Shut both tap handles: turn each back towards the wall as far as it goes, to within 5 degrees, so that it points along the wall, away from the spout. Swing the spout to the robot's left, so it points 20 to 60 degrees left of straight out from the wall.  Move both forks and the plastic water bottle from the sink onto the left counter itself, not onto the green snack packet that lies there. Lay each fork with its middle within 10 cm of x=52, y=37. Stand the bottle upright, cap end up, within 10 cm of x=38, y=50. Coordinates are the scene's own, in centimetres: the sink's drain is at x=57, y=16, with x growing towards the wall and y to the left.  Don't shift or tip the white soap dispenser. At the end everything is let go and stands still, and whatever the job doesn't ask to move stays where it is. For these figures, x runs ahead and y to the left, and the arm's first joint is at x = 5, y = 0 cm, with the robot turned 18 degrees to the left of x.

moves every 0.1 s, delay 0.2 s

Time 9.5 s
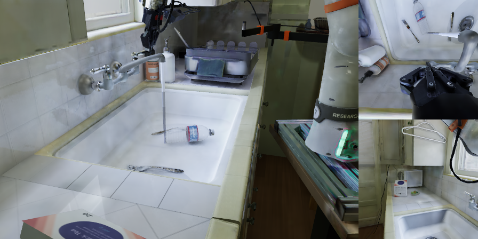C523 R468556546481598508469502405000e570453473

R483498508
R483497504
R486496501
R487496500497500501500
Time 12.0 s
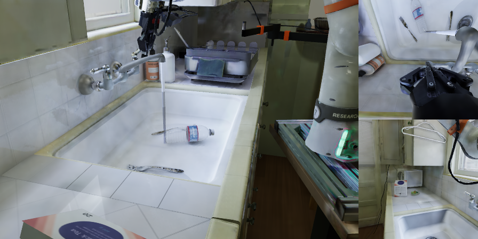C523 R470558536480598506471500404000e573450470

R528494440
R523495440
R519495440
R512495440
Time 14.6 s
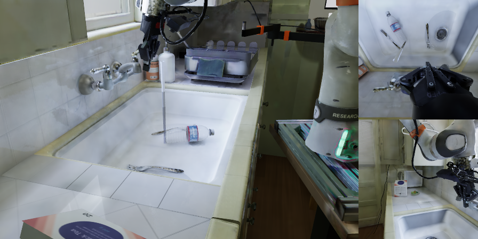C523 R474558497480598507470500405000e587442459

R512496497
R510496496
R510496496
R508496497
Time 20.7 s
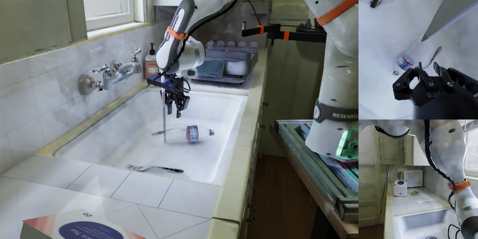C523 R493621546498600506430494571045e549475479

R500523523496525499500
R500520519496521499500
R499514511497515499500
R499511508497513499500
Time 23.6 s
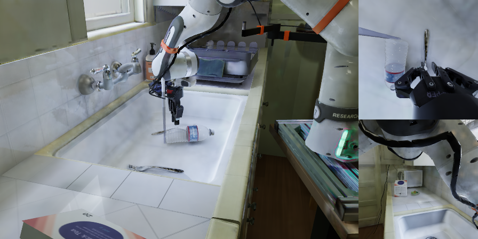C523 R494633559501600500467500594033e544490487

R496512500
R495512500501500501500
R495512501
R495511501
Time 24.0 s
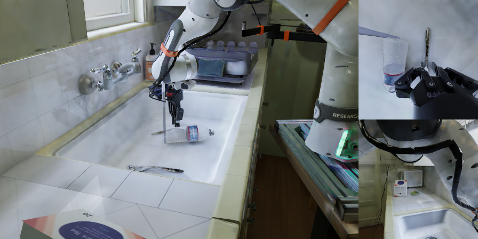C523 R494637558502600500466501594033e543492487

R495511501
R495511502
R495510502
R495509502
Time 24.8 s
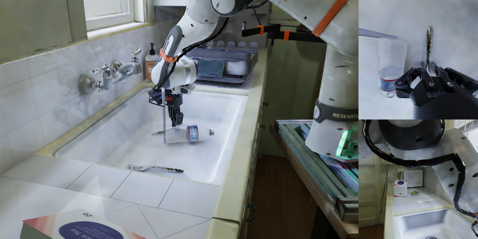C523 R494641558503600499466502594033e542496488

R495507502502501503500
R496509501
R496510501
R500500500500500500500
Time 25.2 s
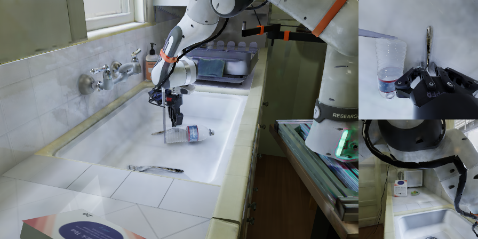C523 R494641559502600499467502594033e542496488

hold
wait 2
R500500500500500500487
R500500500500500500487
R500500500500500500490
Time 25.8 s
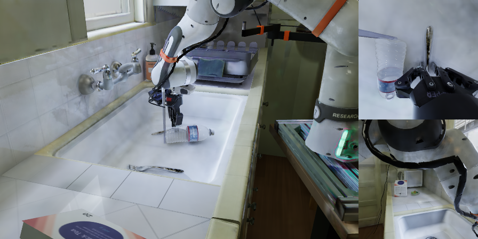C523 R494641559502600499467502594031e542496488

hold
hold
hold
hold
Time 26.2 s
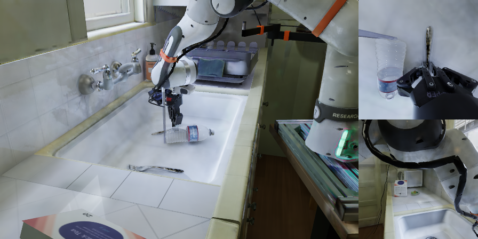C523 R494641559502600499467502594020e542496488

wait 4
R500500500500500500480
R500500500500500500480
R500501500500500500482
R500500500500500500492
R500500500500500500495
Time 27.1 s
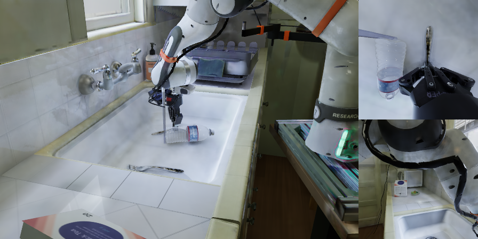C523 R494641559502600499467502594006e543496488

R500500500500500500495
R500500500500500500495
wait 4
R509481493501497501495
R517462487501495502495
R522446474501487502495
R523435462501479502495
R521433448501474502495
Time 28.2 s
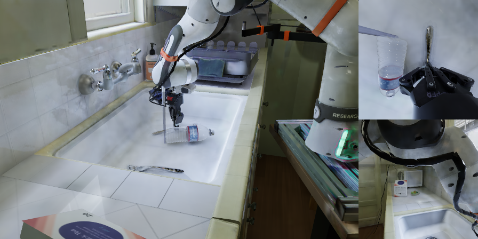C523 R496637558502600500464501593006e544491487

R517449455501479501495
R517453450501478501495
R516458447501476501495
R515457442501473501495
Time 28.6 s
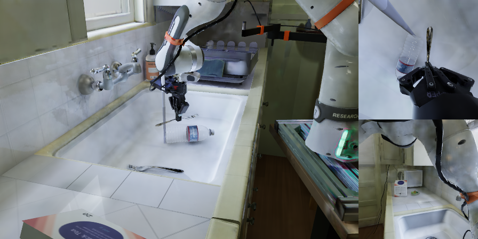C523 R498623547501600499446501584006e549476480

R511459441501473501495
R508461442501474501495
R507465449501477502495
R506469451502478502495
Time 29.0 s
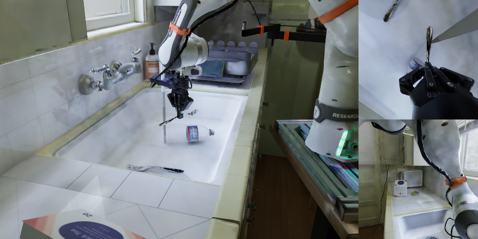C523 R499613530502600499426502568006e555465472

R505472454502479502495
R504474457502480502495
R504478468501484503495
R504481473501486503495
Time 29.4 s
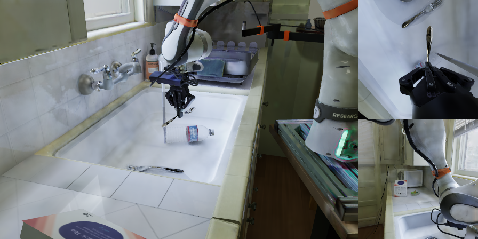C523 R499608517503600499416503554006e560459467

R504483477501487503495
R503484479502487503495
R501485479502488503495
R501486481501490503495
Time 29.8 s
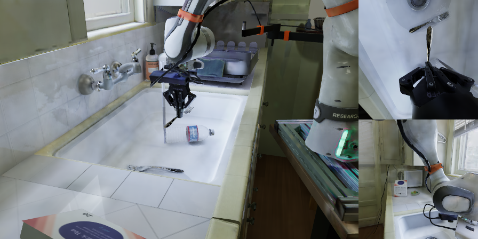C523 R499605511502600499411502546006e563456464

R501487484501491502495
R501487487501492502495
R502488488501492502495
R502488487501492502495
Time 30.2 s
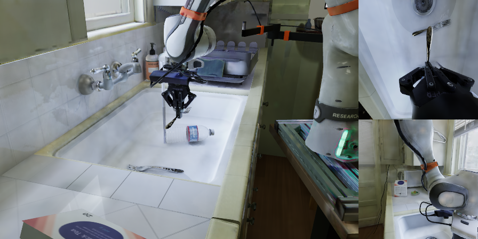C523 R499604507502600500409502541006e564454463

R502488488501493502495
R503489490501494502495
R503490492501495503495
R503491494501495503495
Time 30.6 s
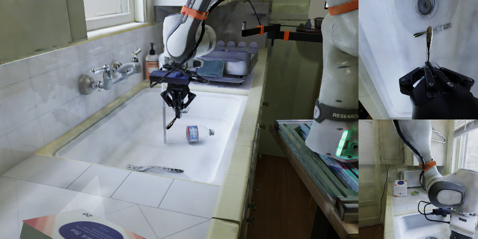C523 R499603505502600500407502538006e565454462

R503491496501496503495
R502491496501496503495
R502491497501496503495
R502492497501497502495
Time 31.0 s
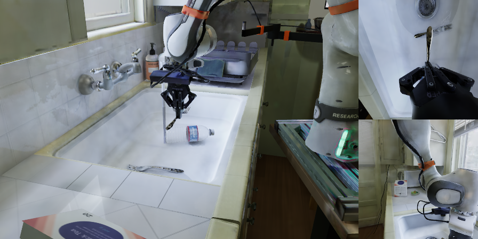C523 R499603504502600500407501537006e566453462

R502494498
R501496499
hold
hold
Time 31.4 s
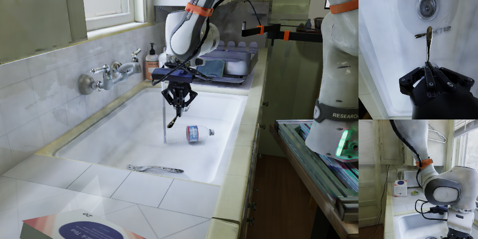C523 R499601503500600501406500534006e568452462

R499502501
R499503501
R499503501
R499503501
R499502502
R499502502
R499502502
R499502502
R499502502
R499502502
R498501502
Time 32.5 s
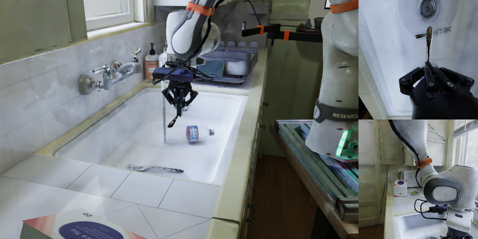C523 R500601503500600500406500534006e568451462

R498500501
R498500501
hold
hold
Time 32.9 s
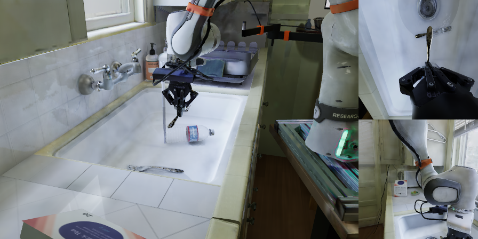C523 R500601504500600501406500534006e568451462

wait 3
R498496485500494500495
R495492471500488500495
R494489461500485500495
R494485453499482500495
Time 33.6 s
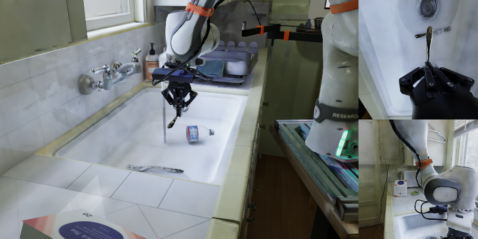C523 R499601502500600501405500531006e568451461

R496482450499480500495
R501482452499481500495
R503482451499480500495
R504482450498480499495
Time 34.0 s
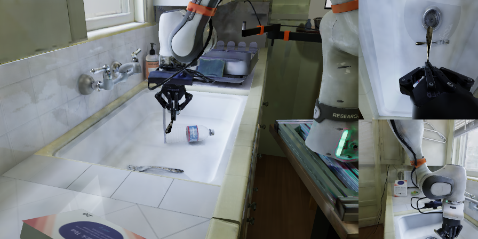C523 R493599488499600502401499512006e569450457

R505483453498481499495
R504483452498480499495
R504484452499480499495
R504485454499480499495
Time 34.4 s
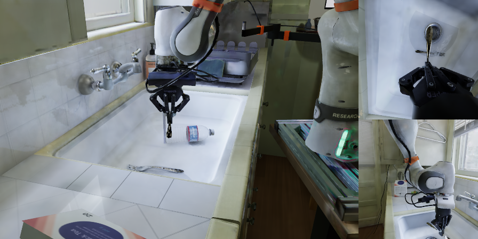C523 R491596476499600501400499496006e572449455

R504486453499480498495
R503486453499480498495
R503487456500481498495
R500487455500480498495
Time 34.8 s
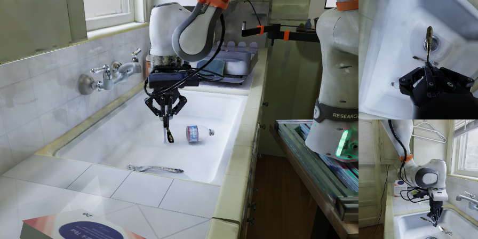C523 R489594462498600501402499478006e573448452

R498487455500479498495
R497487457500480498495
R496488457500480498495
R496489456500480498495
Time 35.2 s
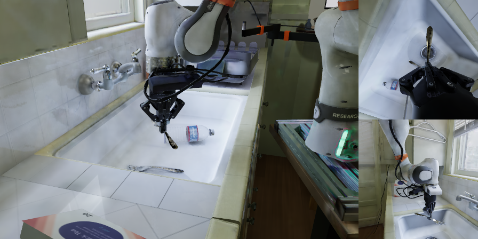C523 R487592448498600501408499460006e574447449

R496491459500481498495
R495493458500480498495
R493495457500479498495
R493497459501480498495
